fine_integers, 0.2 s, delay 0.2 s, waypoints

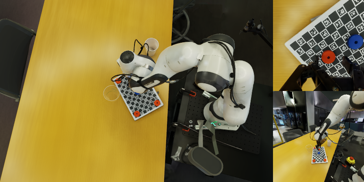R 531 -47 48, -6 -5 -100, -14 99 -4, 56. Camera 370 421 1404, 8 -29 -95, -96 -29 0
53115,-4696,4758,2072,-30681,665,5576

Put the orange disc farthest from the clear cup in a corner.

53349,-4999,2802,2001,-30778,751,5644
